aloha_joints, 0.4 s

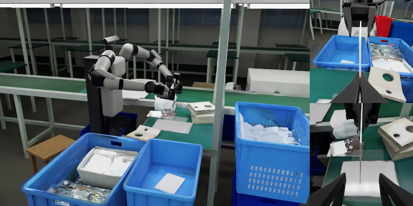R joints -49 64 -45 -104 50 6 -70, 439 -99 269, -11 89 -44, 99 7 -9, 45. L joints -52 62 -71 -100 68 -23 -53, 424 43 248, 6 -100 -5, -99 -7 9, 2. Camera 898 -1663 812, -31 89 -34, 94 33 0
[-0.899, 1.081, -1.233, -1.753, 1.184, -0.409, -0.933, 0.02, -0.849, 1.123, -0.790, -1.815, 0.878, 0.097, -1.229, 0.50]

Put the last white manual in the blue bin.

[-0.906, 1.061, -1.233, -1.756, 1.174, -0.402, -0.903, 0.00, -0.841, 1.104, -0.793, -1.818, 0.870, 0.092, -1.202, 0.50]
